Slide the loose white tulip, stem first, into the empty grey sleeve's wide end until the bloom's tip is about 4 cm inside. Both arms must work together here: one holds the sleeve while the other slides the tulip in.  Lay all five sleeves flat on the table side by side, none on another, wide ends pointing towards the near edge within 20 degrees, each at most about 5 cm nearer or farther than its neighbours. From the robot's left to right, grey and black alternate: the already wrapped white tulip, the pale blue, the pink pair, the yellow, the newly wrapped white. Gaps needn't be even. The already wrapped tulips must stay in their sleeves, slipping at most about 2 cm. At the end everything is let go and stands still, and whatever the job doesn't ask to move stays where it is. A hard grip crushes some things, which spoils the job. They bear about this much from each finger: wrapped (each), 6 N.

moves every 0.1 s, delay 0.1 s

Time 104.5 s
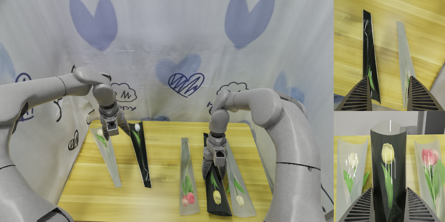C544 R552724362502595470400504504076e577593336 L438694402497599512403500474094e408572326

R498501502
R499501502
hold
hold
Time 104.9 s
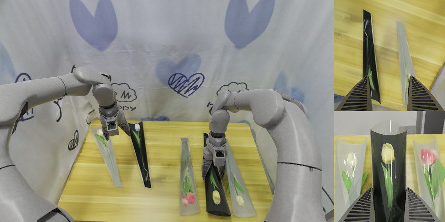C544 R551724362502595470400503504076e578594336 L438694402497599512403500474094e408572326

hold
hold
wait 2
R500507500
R500512500
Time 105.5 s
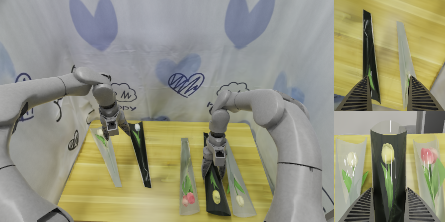C544 R551725363501595470400503505076e578595336 L438694402497599512403500474094e408572326

R501514500
R502512500e512516500
R502507500e514514498
R505507498
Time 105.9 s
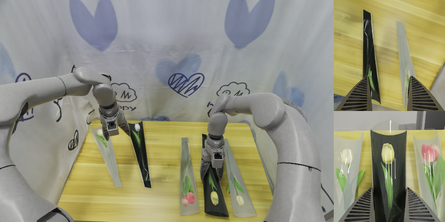C544 R550729363501596471400502505076e580599337 L438694402497599512403500474094e408572326

R503507498
R502507499
R502506500
R502506501e506509499
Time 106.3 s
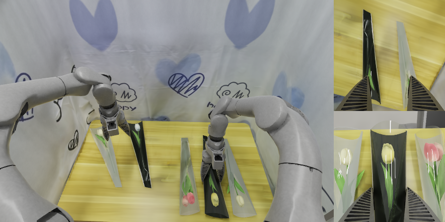C544 R551731363501595470400503505076e581602336 L438694402497599512403500474094e408572326

R501506500e507509499
R504506499
R504503499
R502501500
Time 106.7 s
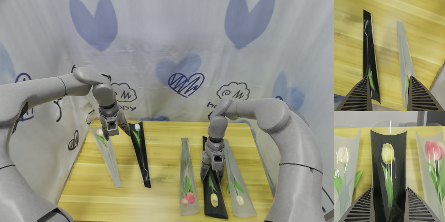C544 R550733363501595470400502505076e583604336 L438694402497599512403500474094e408572326

R502500501
R502500500
R502500500
hold
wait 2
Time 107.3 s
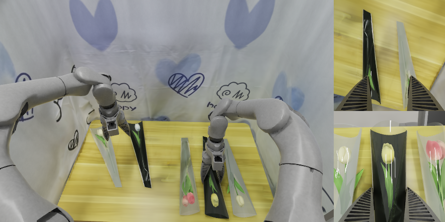C544 R551733363501595470400503505076e583604336 L438694402497599512403500474094e408572326

hold
R500500500500500500512
R500500500500500500512
R500500500500500500507
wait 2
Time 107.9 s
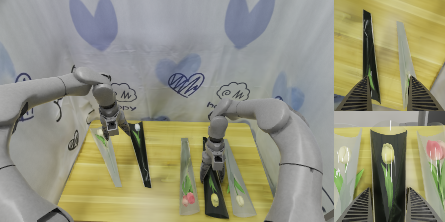C544 R551733363501595470400503505086e583603336 L438694402497599512403500474094e410573328

hold
R501486500 L507511508
R501472501 L513522516
R500468500 L513526517
R504468501 L513527517
R506466502 L515528519
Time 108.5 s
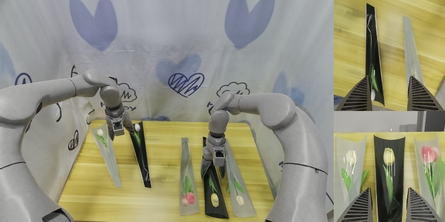C544 R552722364502596471400503504086e584598335 L444702408498599512403501474094e415577333

R505469503e510489493 L513526516
R506468505e511492493 L513527516
R504468505 L514527517
R505470506 L513526514e517526515
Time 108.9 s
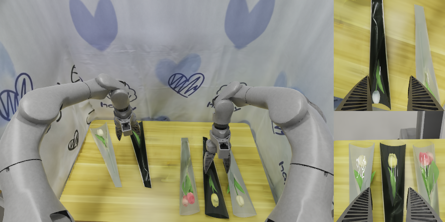C544 R554710365502595470400504504086e586593333 L450712416497599513404501473094e423585339

R503482504 L508517508e509518509
R504486502 L504516505
R503485501e507500496 L505514506
R503484502e508501496 L507513506
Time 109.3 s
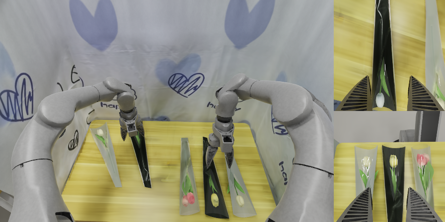C544 R556703367503596471400504504086e586591331 L453717419497599513404501473094e428592343

R500488502 L506511505
R500491501 L505509505
R500491501 L504508504
R500493500 L503506503
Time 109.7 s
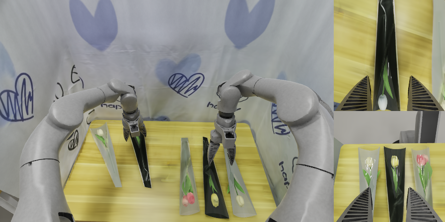C544 R557699367502596471400503504086e587591331 L455721422497599512404500474094e432596345

R501494500 L502505502
R501494500 L502505502
R501494500 L503505502
R501495500 L503505502
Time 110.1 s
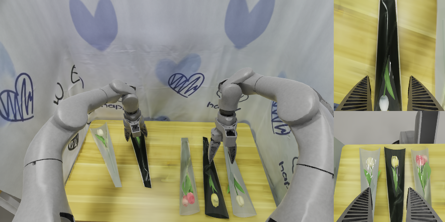C544 R557697368502596471400503504086e587590331 L456722423497599512404500474094e434598345

R501497500 L502503501
R500498499 L501502500
R500499498
hold
